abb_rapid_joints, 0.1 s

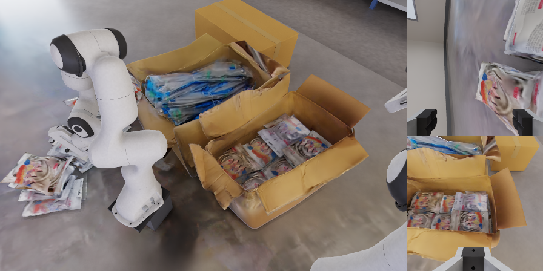R joints 21 5 -21 -106 32 117 -37, 618 -305 614, 17 44 -88, 93 -37 0, 0. L joints 43 24 38 -151 135 131 -49, -51 829 286, -52 75 -40, 24 -33 -92, 76. Camera -297 -109 1257, 52 34 -78, 54 -84 0
T_ROB_R: MoveAbsJ [21.1,5.2,-21.5,-105.6,31.8,117.4,-36.7], vmax, fine, tool0;
T_ROB_R: g_MoveTo 0.0;
T_ROB_L: MoveAbsJ [43.2,23.9,38.1,-151.3,134.6,130.7,-49.1], vmax, fine, tool0;
T_ROB_L: g_MoveTo 76.4;

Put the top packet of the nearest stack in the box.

T_ROB_L: MoveAbsJ [44.0,25.7,37.5,-150.5,134.7,132.1,-50.4], vmax, fine, tool0;
T_ROB_L: g_MoveTo 77.7;
